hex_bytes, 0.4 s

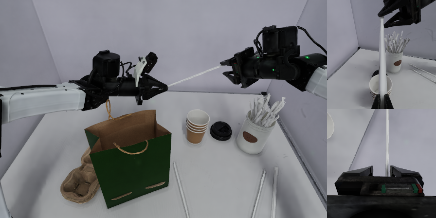R 208 329 582, -46 45 76, -36 -88 30, 31. L 11 380 538, 95 17 26, 26 0 -97, 5. Camera 676, 2 66 75, 100 -3 0

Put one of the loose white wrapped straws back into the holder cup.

800800800800800800AC3800800800800800800F77
